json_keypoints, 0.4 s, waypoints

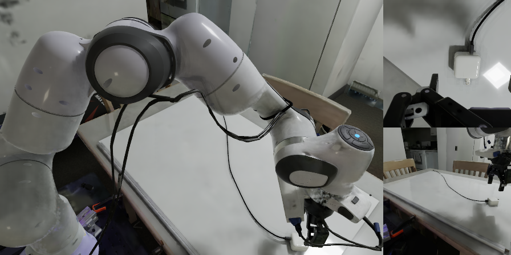R 521 -366 103, -2 0 -100, 71 71 -1, 88. Camera 54 -450 793, 48 58 -66, 77 -64 0
{"arm": {"points": [523.1, -365.4, 222.7, 482.7, -403.9, 103.5, 558.9, -327.4, 101.9]}}

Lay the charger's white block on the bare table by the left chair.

{"arm": {"points": [530.6, -369.8, 143.5, 492.6, -407.7, 23.4, 569.0, -331.3, 23.7]}}
